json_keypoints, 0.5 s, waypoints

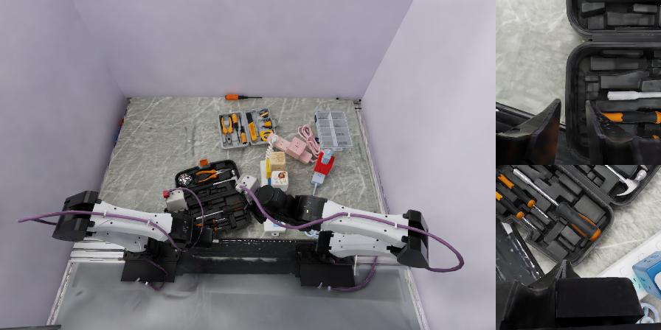R 111 -34 165, 40 68 -61, 87 -50 1, 0. L 96 197 72, 69 23 -68, 31 -95 -1, 26. Camera -192 -40 976, 50 1 -87, 2 -100 0
{"right": {"points": [62.5, -115.2, 238.9, 102.0, -28.6, 165.2, 119.3, -38.6, 165.4]}, "left": {"points": [12.7, 169.4, 154.3, 103.0, 174.9, 72.1, 89.0, 218.4, 72.4]}}

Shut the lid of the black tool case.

{"right": {"points": [61.0, -108.4, 236.0, 103.5, -20.7, 165.4, 120.5, -31.1, 165.5]}, "left": {"points": [13.3, 168.2, 154.3, 103.1, 175.2, 71.8, 88.9, 218.5, 72.5]}}
